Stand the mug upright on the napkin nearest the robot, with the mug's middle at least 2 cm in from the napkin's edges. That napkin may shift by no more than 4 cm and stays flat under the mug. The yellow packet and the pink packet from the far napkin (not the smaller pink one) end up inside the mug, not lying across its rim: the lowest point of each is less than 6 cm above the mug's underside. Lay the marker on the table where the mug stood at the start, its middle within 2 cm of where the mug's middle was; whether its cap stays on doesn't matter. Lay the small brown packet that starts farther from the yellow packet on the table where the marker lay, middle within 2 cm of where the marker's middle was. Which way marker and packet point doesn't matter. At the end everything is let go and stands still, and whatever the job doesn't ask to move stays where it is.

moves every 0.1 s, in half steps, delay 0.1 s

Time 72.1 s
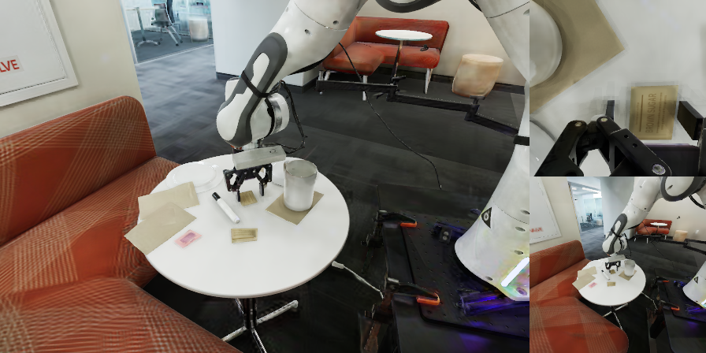C535 R491637422506599490407502465066e553491374

R486506499
R486506499
R486506499
R489506499
R493504501
R497502503
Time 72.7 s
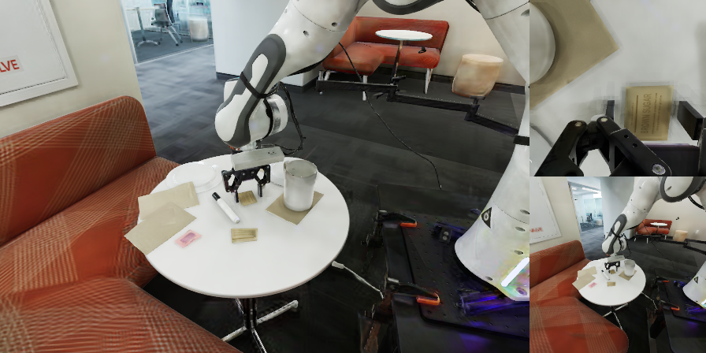C535 R490638422505599489407500465066e553492375

hold
hold
hold
R500498497
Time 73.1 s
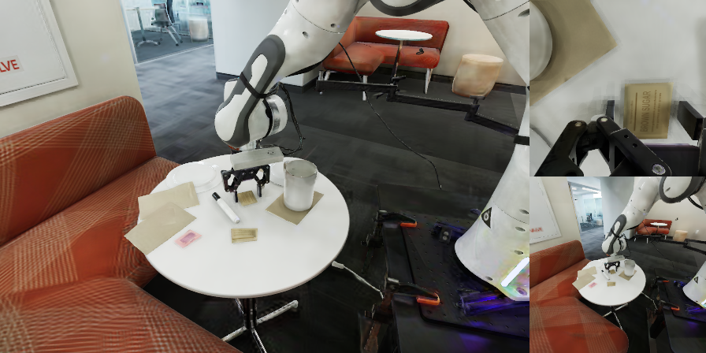C535 R489638422504599489406500465066e553492376

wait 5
R503498497499500498460
R503498497499500498460
R503498497499500498460
R502498499500500500460
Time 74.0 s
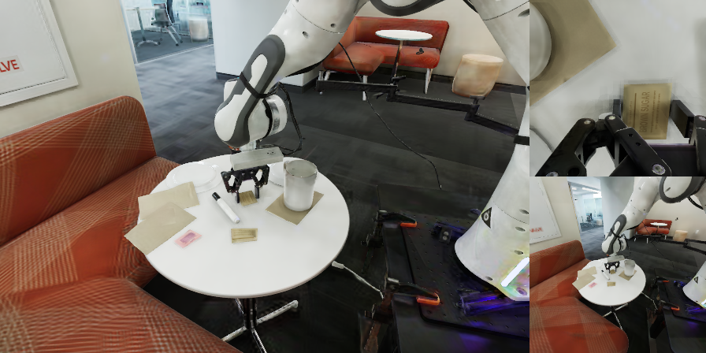C535 R489638422504599489406500465049e553492376

R503502497500500500460
R503502497500500500460
R506484492500500500460
R509466485
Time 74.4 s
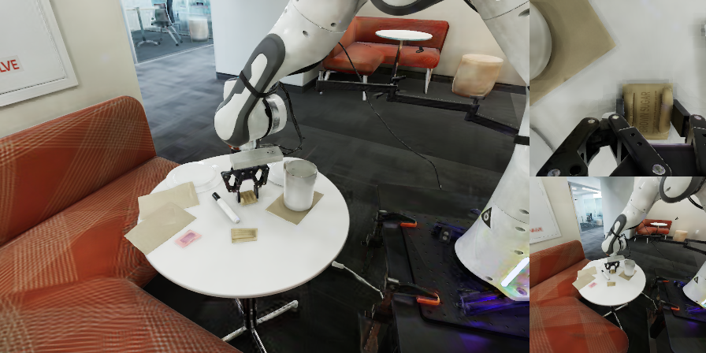C535 R489638422504599488406500465049e554490375

R519436463
R530408442
R554414399
R577430364
R595452339
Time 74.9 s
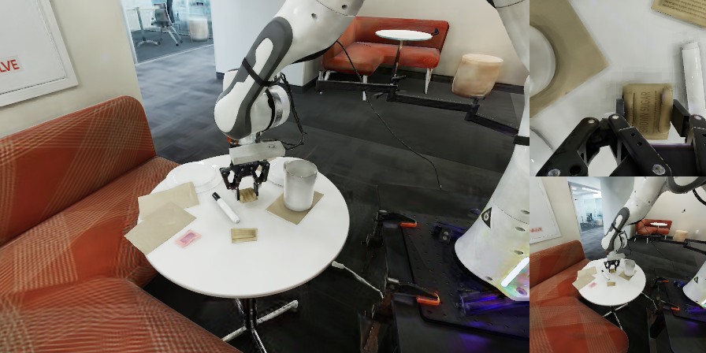C535 R491629411504599486407499463049e558483370

R601470331
R599482338506504501490
R593488348504504502490
R575504384504506505490
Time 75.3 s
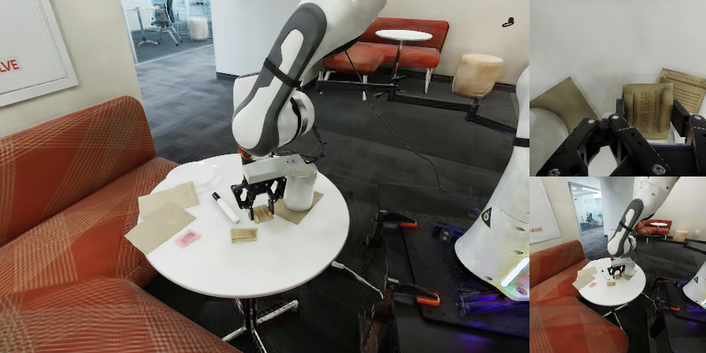C535 R503628386507599487408501462049e564474361

R558520416504506505490
R540532454504506505490
R525538480504506505490
R512538495504506505490
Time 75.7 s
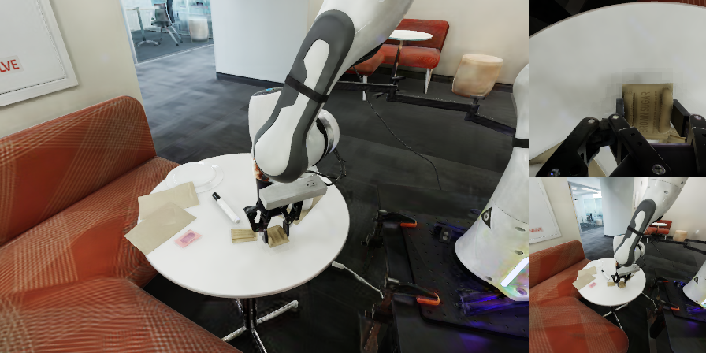C535 R510631375506599487407501463049e565472357

R505538503503504503490
R504532507
R498526510
R493516511504502505490
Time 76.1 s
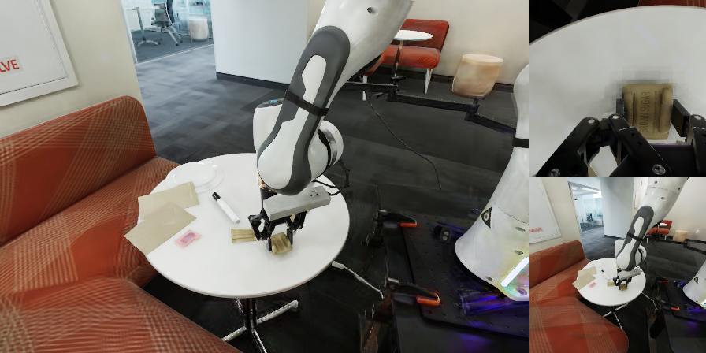C535 R512636374507599487407502463049e563474357

R489510509504502505490
R491506508502502506490
R489504506
R492504506
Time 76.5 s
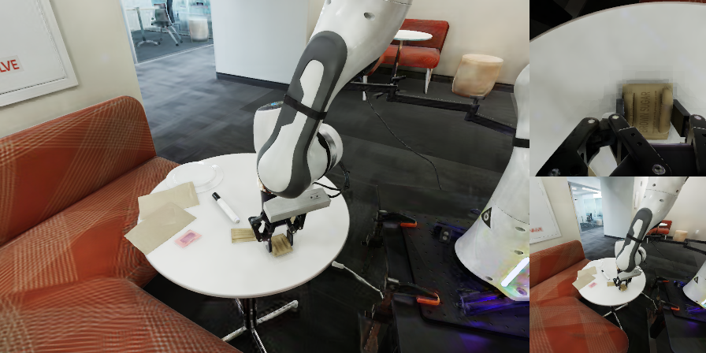C535 R511637374506599488407501463049e562475358

R492504506
R495504507
R498504504
hold
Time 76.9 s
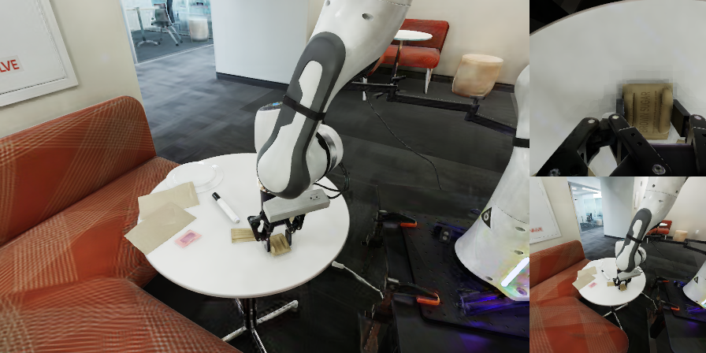C535 R511637375504599488407500464049e562475358

hold
hold
R500498500500500500516
R500500500500500500516
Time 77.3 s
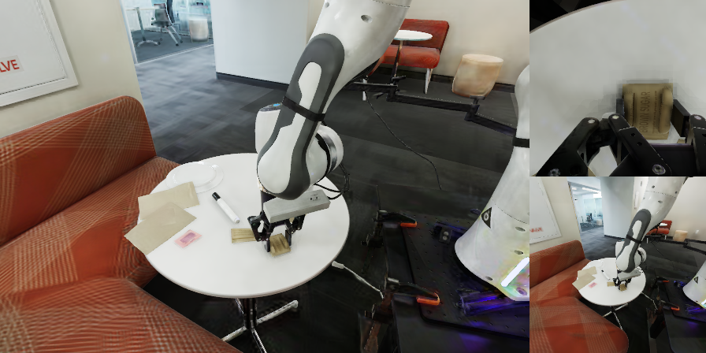C535 R511637375504599488407500464049e562475358

R500500500500500500516
R500500500500500500510
hold
hold
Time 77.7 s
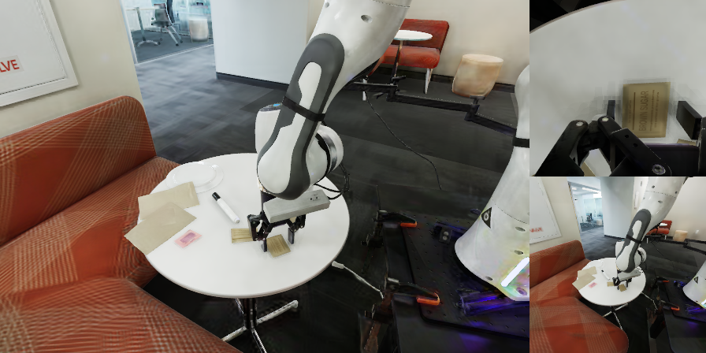C535 R511637375504599488407500464065e562475358

hold
R500468500
R500436500
R502380499
R507330496
R516322492
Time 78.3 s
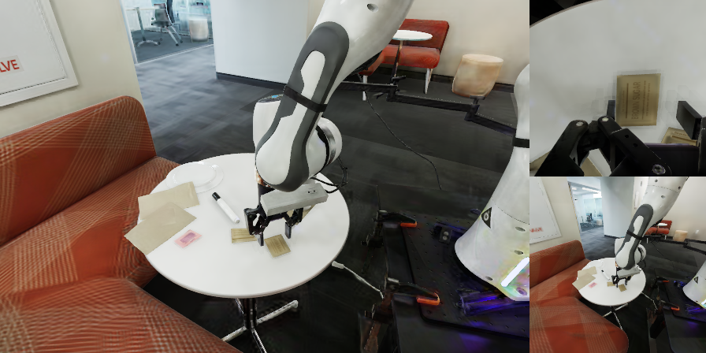C535 R507628377503599489407499463065e568470357

R527332486
R537386485498504494500
R541438487499504493500
R538476489501502492500
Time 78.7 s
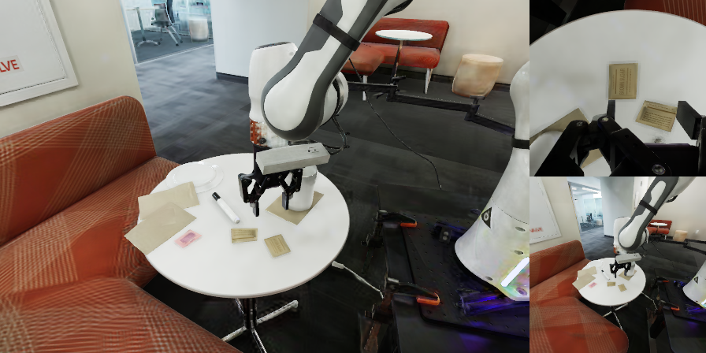C535 R506608376501599488407496464065e581461355

R535496492501502492500
R531500493501502492500
R525498495502502493500
R517496496503502495500
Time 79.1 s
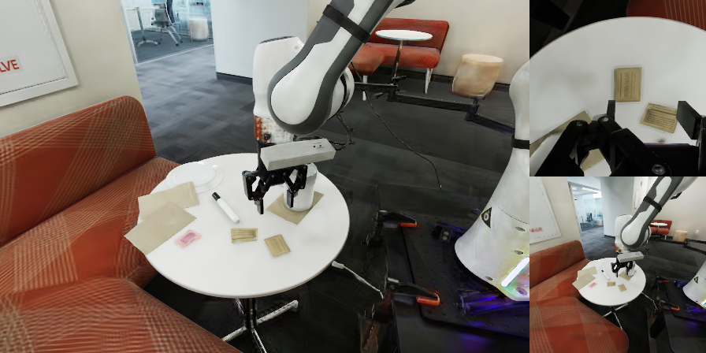C535 R509608376503599488407499464065e584459355

R512492495
R507492496
R504492499
R501494502
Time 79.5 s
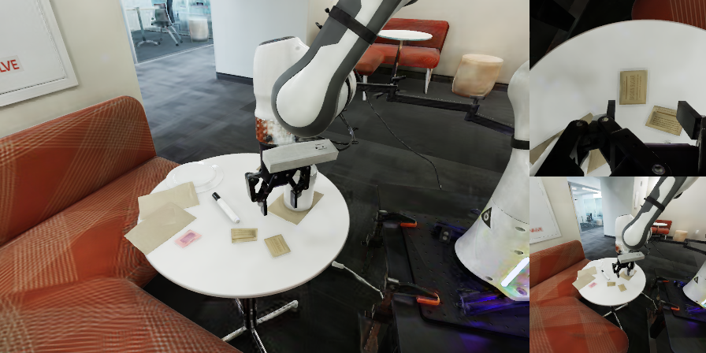C535 R511607375505599489406500465065e585459355

hold
hold
hold
hold
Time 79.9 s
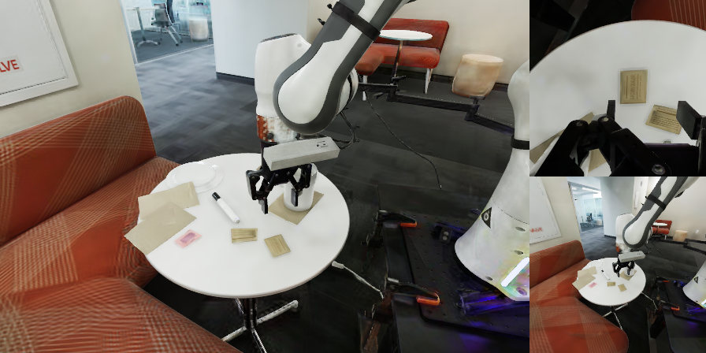C535 R511607375504599489406500465065e586458355

hold
hold
hold
hold
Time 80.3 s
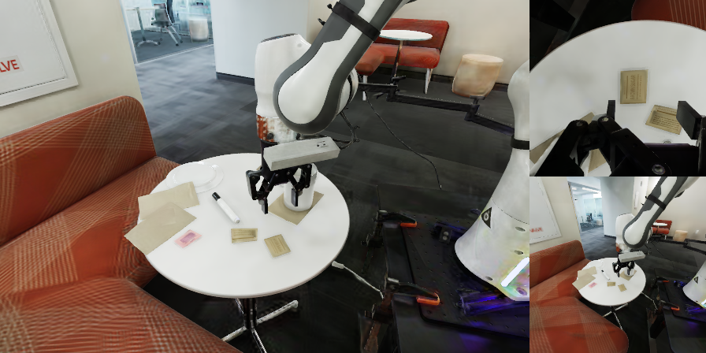C535 R511607375504599489406500465065e586458355

hold
hold
hold
hold
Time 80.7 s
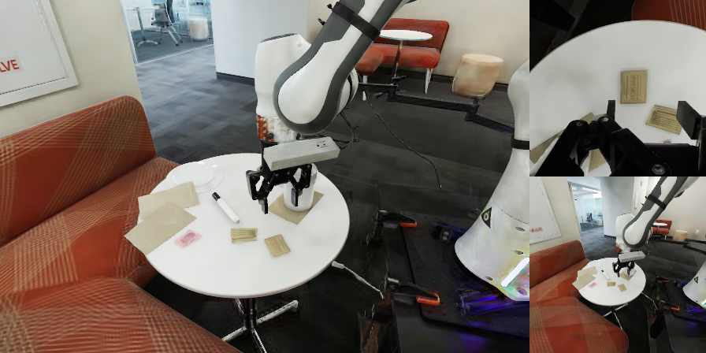C535 R511607375504599489406500465065e586458355

hold
hold
hold
hold
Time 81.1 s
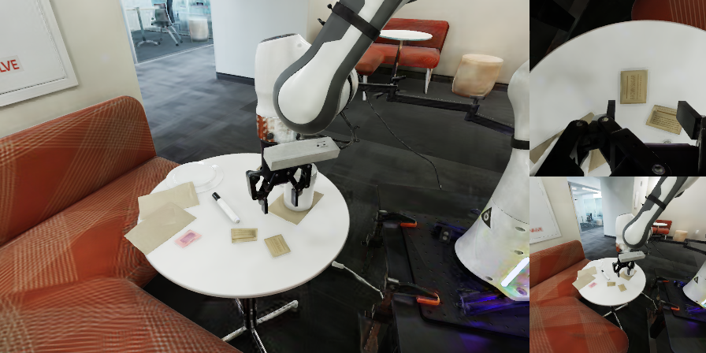C535 R511607375504599489406500465065e586458355

done
